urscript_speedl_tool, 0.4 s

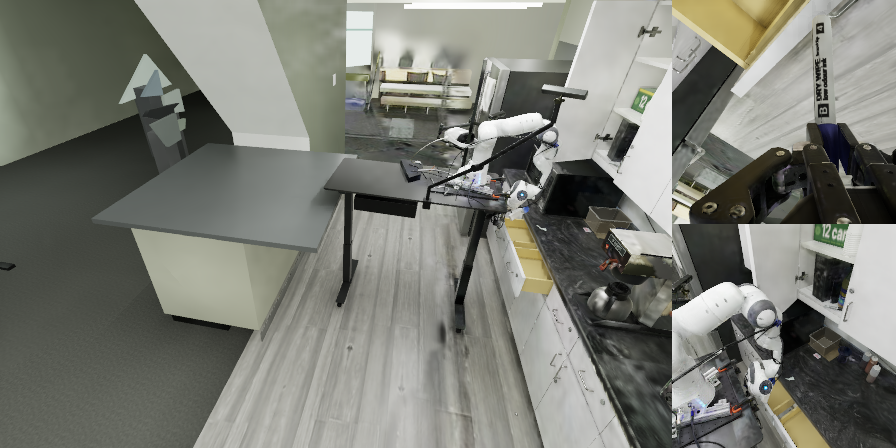R 1217 1301 2169, 4 77 64, -87 34 -35, 17. Camera 1355, 0 54 84, 100 0 0

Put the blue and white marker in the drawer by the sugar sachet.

speedl(in_tool([0.085, 0.002, -0.010, 0.04, 0.17, -0.68]), a=5)
rq_move(255)
